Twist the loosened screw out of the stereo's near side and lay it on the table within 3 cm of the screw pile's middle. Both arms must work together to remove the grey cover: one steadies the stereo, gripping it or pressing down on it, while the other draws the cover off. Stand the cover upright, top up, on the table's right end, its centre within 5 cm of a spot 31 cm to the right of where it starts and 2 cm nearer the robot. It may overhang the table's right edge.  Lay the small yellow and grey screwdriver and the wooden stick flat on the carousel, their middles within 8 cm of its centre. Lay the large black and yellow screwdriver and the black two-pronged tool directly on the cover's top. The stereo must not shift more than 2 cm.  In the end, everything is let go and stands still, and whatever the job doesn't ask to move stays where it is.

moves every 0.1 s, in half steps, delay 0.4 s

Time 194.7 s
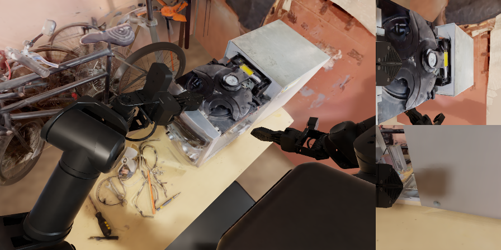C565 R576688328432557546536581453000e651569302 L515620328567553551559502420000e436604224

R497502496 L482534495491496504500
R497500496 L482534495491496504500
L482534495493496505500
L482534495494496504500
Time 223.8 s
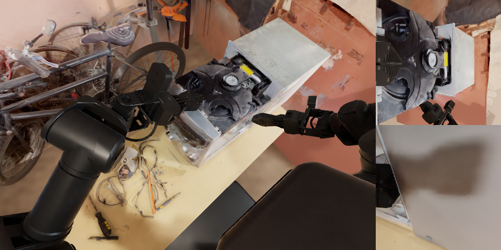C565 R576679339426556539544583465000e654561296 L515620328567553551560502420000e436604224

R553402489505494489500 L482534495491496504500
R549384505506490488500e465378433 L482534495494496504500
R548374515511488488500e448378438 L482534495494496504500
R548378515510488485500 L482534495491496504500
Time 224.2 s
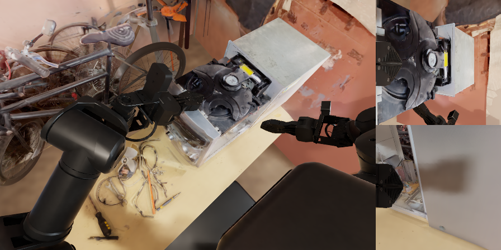C565 R583671329426556538545583466000e655551288 L515620328567553551560502420000e436604224

R538380531514480476500 L482534495491496504500
R528380546521472468500 L482534495491496504500
R512396560525464459500 L482534495493496505500
R497412568527458455500e428442492 L482534495493496505500
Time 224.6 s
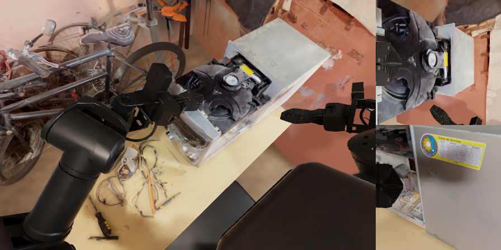C565 R593648329428560535554580474000e648529275 L515620328567553551560502420000e436604224

R483424572529456456500e434454507 L482534495492496503500
R481434573528456454500 L482534495492496503500
R469448583528456454500 L482534495491496504500
R459458594528458454500 L482534495491496504500
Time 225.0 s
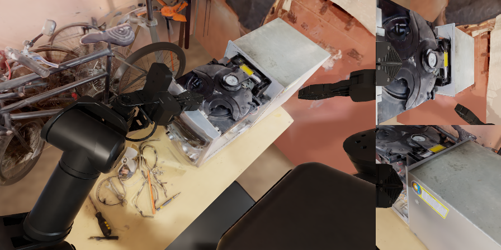C565 R598626339437571530574567498000e634513266 L515620328567553551560502420000e436604224

R444484602524462461500 L482534495494496504500
R432504607522466466500e459502589 L482534495494496504500
R425526603517470471500e457512602 L482534495491496504500
R422532600514474476500 L482534495491496504500
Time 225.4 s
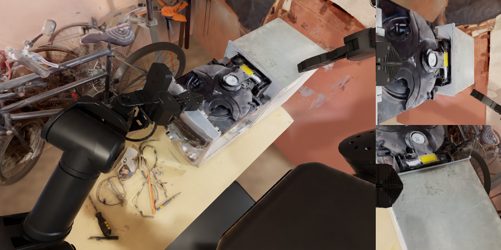C565 R593613355454584529587536534000e622506270 L515620328567553551560502420000e436604224

R441544571507482481500 L482534495491496504500
R460550547504488488500 L482534495493496505500
R481554524501494494500 L482534495493496505500
R494556508 L482534495492496503500
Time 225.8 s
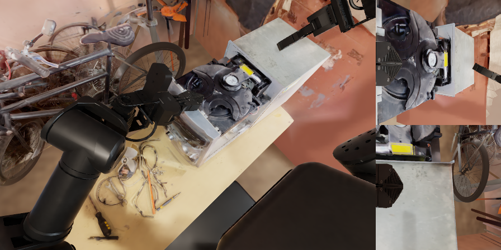C565 R581614377468588534582508557000e613506286 L515620328567553551560502420000e436604224

R498536499 L482534495492496503500
R498516495 L482534495491496504500
L482534495493496505500
L482534495493496505500
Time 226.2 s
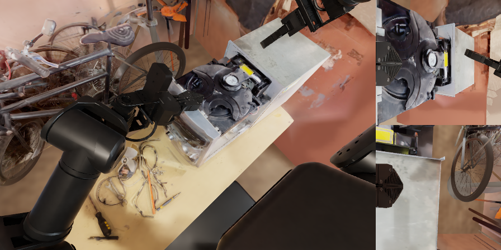C565 R574623387472589536578499562000e607509298 L515620328567553551560502420000e436604224

L482534495492496503500
L482534495492496503500
L482534495493496505500
L482534495493496505500
R501504498 L482534495492496503500
R501508498 L482534495492496503500
R501508498 L482534495493498505500
R501506498 L482534495493498505500
R502504501 L482534495492496503500
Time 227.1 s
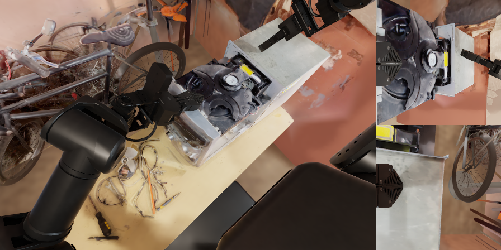C565 R574626387472589535578500563000e607511301 L515620328567553551560502420000e436604224

L482534495492496503500
R502504501 L482534495492496503500
R503504499 L482534495492496503500
R505504498 L482534495491496504500
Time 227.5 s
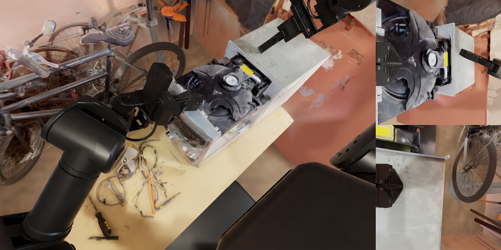C565 R573627386472589535578500563000e607511301 L515620328567553551559502420000e436604224

R509506500 L482534495491496504500
R509506500 L482534495492496503500
R512506499 L482534495494496504500
R513506497 L482534495494496504500
R514506498 L482534495491496504500
R514506498 L482534495491496504500
R514508498 L482534495491496504500
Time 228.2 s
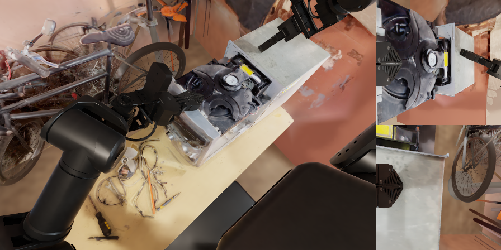C565 R574627387472589536578500563000e608512301 L515620328567553551559502420000e436604224

R513508497 L482534495493496505500
R513508497 L482534495493496505500
R514508498 L482534495491496504500
R515508497 L482534495491496504500
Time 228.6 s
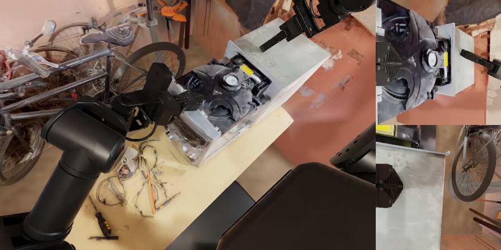C565 R575627388472589536578500563000e608512301 L515620328567553551559502420000e436604224

R512508495 L482534495494496504500
R507508495 L482534495494496504500
R505508494 L482534495491496504500
R505508494 L482534495491496504500
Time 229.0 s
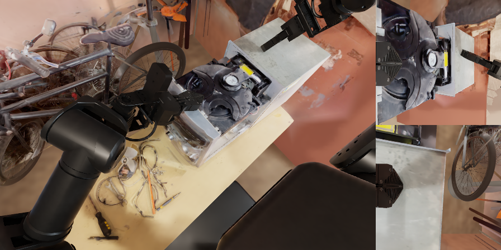C565 R577627388471589536578499563000e609512302 L515620328567553551560502420000e436604224

R505508494 L482534495491496504500
R505508494 L482534495494496504500
R500500500500500500500 L482534495494496504500
L482534495491496504500
